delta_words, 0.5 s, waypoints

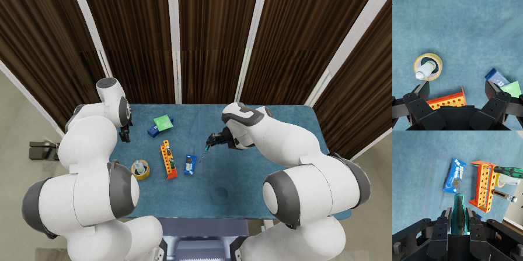R 81 949 546, -64 77 4, -76 -62 -22, 22. L -309 901 574, 0 100 0, -4 0 100, 85. Camera 1133, 1 84 55, 100 -1 0

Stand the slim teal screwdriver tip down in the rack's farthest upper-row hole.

R left 82 up 39 away 26 tipaway 20 ccw 34 close 22 L right 0 tipaway 0 close 1
